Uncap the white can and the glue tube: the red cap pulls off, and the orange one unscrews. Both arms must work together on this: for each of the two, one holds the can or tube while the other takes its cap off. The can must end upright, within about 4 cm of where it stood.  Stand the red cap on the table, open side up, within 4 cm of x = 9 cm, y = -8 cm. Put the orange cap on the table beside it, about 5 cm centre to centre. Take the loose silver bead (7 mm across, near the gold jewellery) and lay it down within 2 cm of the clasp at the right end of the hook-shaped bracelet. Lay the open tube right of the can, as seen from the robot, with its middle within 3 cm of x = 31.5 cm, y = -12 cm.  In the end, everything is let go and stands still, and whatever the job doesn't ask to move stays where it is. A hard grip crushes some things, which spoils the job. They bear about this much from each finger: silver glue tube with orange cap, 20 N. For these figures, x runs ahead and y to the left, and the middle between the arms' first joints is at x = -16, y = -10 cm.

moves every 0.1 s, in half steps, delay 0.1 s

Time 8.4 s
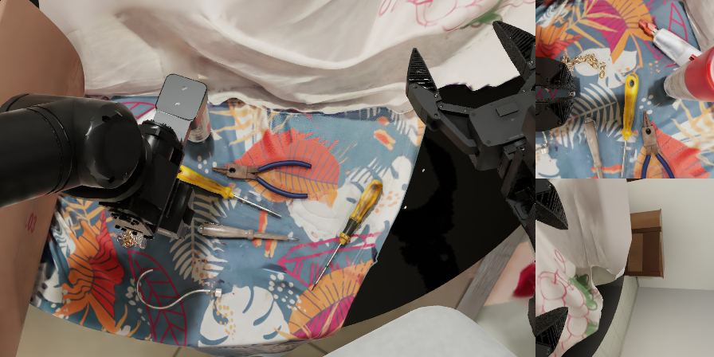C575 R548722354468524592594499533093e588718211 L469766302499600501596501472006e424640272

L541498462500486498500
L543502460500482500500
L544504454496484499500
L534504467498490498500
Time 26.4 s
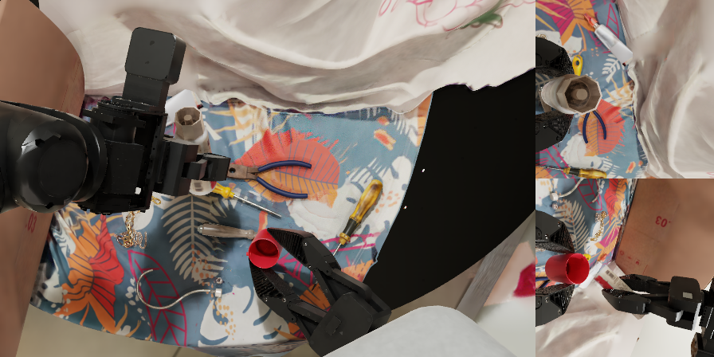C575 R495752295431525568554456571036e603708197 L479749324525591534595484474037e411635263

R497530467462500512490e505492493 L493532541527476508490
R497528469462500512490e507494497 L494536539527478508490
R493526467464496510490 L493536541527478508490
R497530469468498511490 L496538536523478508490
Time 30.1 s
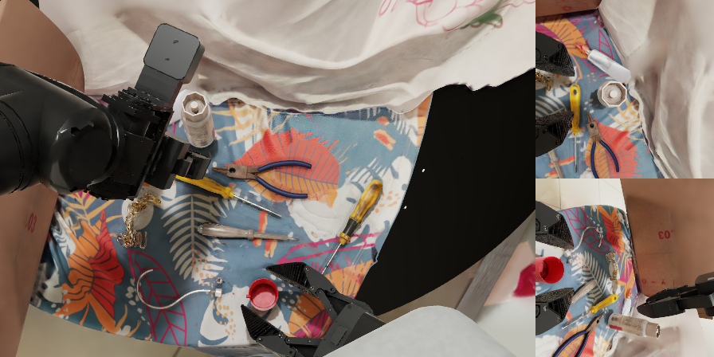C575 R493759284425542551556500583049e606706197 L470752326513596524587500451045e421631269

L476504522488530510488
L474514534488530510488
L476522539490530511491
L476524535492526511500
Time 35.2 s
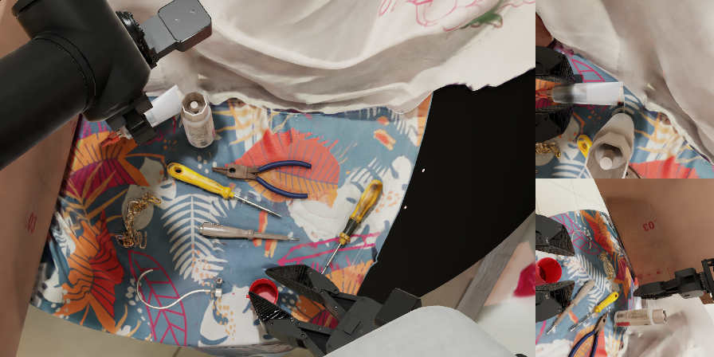C575 R495757285420536549559529575031e603705194 L456764338505600504557501418024e432648277

R513490510475512526500e500498498 L500454488507466495500e451496478
R512492512475512526500e506498503 L506462485505462493500
R511494508474510526500 L508464487507464493500
R513492510474510526500 L502464486507462493500
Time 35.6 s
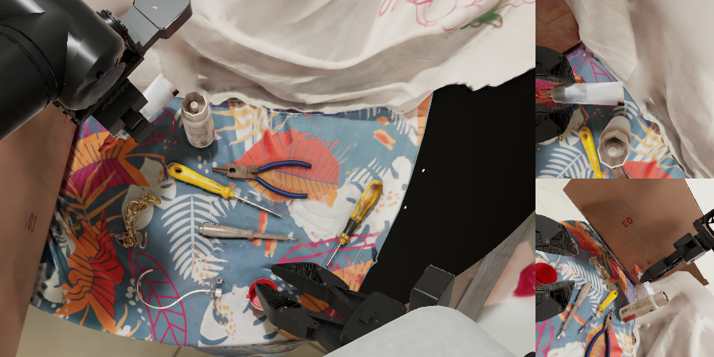C575 R497754287417529548556554563031e602705192 L455755335505599511577503436024e423646272

R513490510475510526500 L501464484507462493500
R515490510475512526500e506500503 L500466486507462495500
R513492510474512526500e511500508 L500466486507462495500
R511494508474510524500 L498466486507464495500
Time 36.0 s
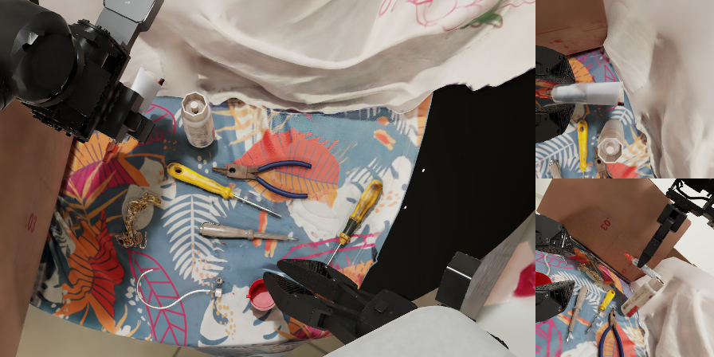C575 R499752288416522550547575546031e601705192 L455748333504598518592503461024e415647266

R510490512475510526500 L497466483507464495500
R512488512475510528500 L499466484507462495500
R513492510474510526500e509500508 L499464484507462495500
R512492512474512526500e515500510 L503466482507464495500
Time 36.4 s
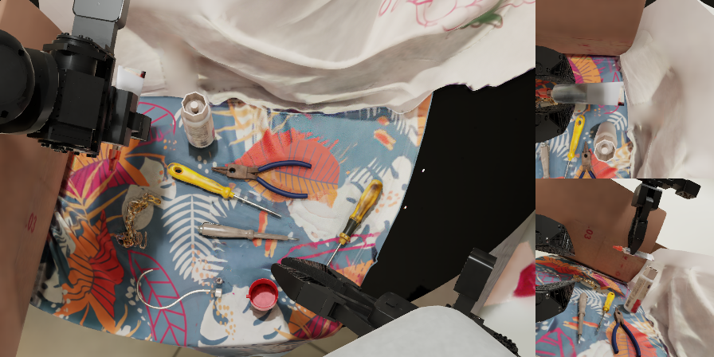C575 R501749291417514553533591527031e601705191 L455741329502597523599501489024e407647259

R509492508474510526500 L507468483507464495500
R509492508474508526500 L528480478503464492500
R512492512475510526500 L549494471497464491500
R512492512478510523500 L564508466493468491500
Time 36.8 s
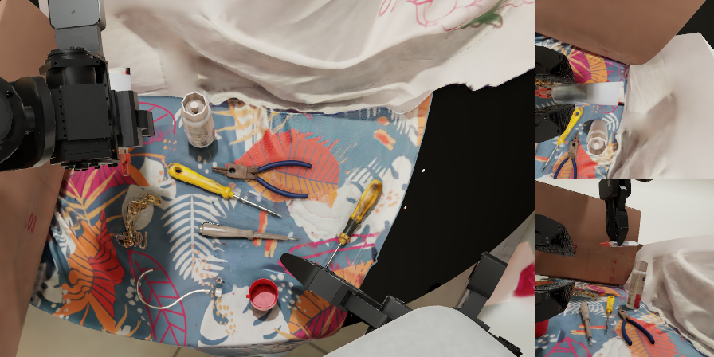C575 R503748292418509557515599507031e602705192 L459736326499597525598497517024e403648255

R509492508478510523500e513498508 L572512469493472491500
R507496505483508516500e520498511 L559512475495480493500
R502498500483504516500 L559512473495480493500
R505492507480506521500 L563514472493474491500
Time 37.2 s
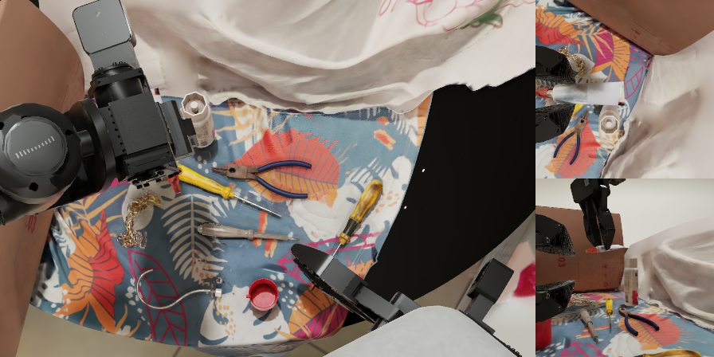C575 R505746294421505561501600492031e602705192 L471738321499598522593493536024e405652258

R505494507483506516500 L559512473493480491500
R507494507483506516500 L557512473493478493500
R507492507480508521500e511498506 L563512474493474493500
R507496507483508518500e517498509 L561510473495482493500
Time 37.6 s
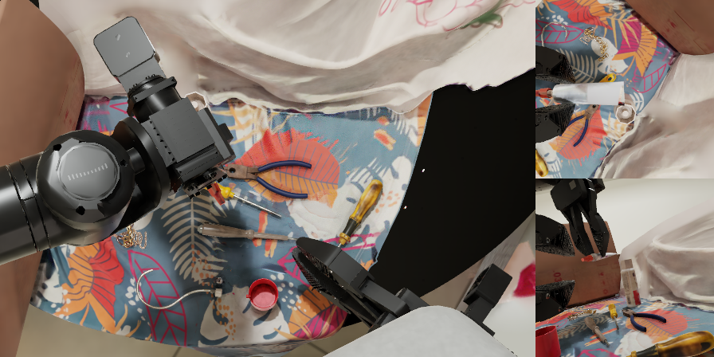C575 R507744296424503565486597479031e602705192 L483741316501598517584490554024e410656262

R500496500488504514500 L548508477495484493500
R502494502488504512500 L542508480495484493500
R503494505488504512500 L537508482497486495500
R504496503490502511500 L531506485496490497500
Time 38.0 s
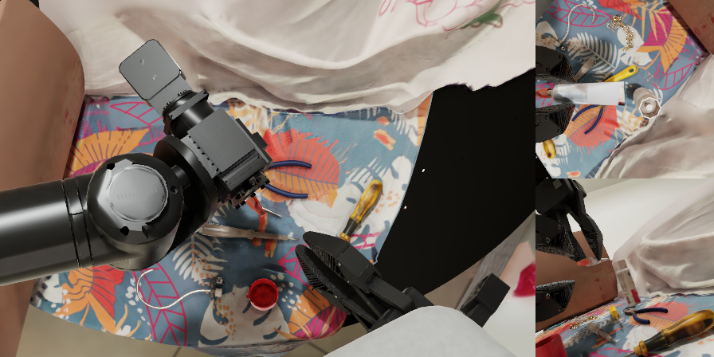C575 R507743296426501567476593471031e604705193 L491742313503599515576488564024e414660265

R504498503493502507500e513498508 L527504486496492497500
R502500502495502503500e517498511 L518502491498494498500
R498494500495502507500 L515504492498496498500
R501492504490504513500 L513504492498496498500
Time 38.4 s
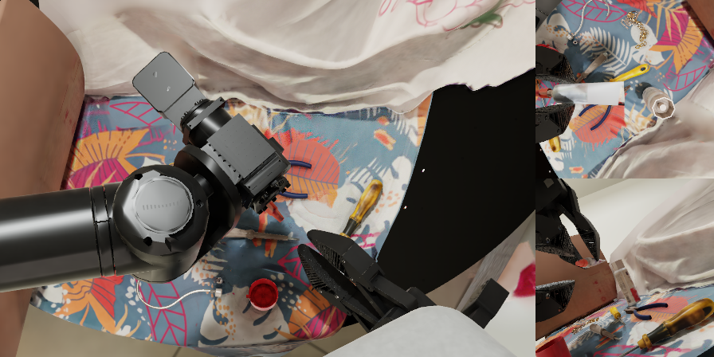C575 R508743296427501568471590467031e605704193 L494743311504599514573488567024e417662267

R503494505488504514500 L515504492498494498500e508520501
R504496503488504512500 L517502493498494498500e510520502
R502498500493502507500 L513502492
R502498502493502507500e511498506 L507500495
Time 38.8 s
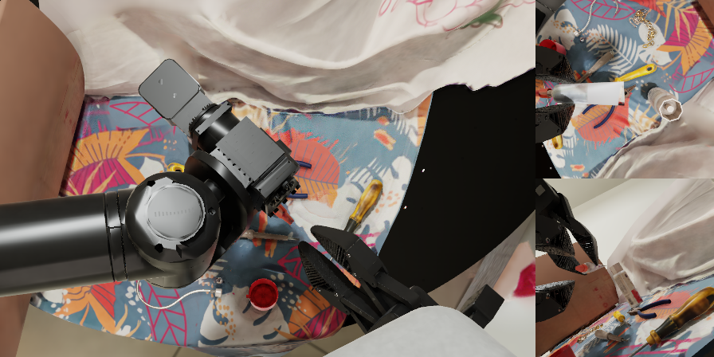C575 R509742297429500570463585462031e604704193 L497743310504599514570487570024e418664267

R504498503492502509500e511498508
R498496500495500505500
hold
hold
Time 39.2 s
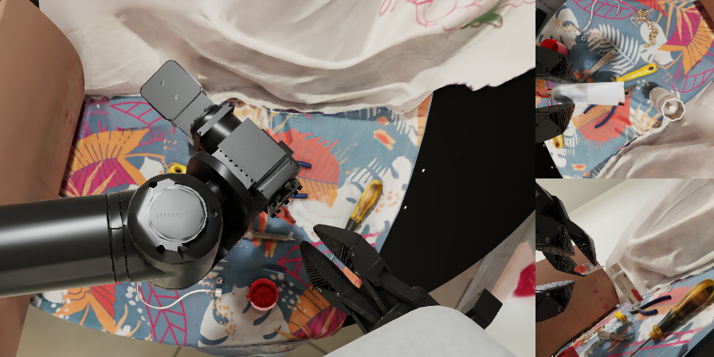C575 R510742298429500571460582459031e605704193 L497743310504599513570487570024e419665267

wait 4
R493500507
R486500514
R475500526
R468502533
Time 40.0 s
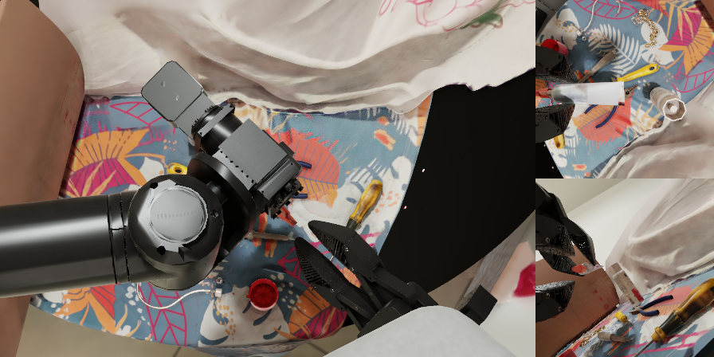C575 R507742300429501571460581458031e604706195 L497743310505599513570487570024e419665267

R478498525
R485498516e504510523
R488502512e508508524
R489498506502500500494
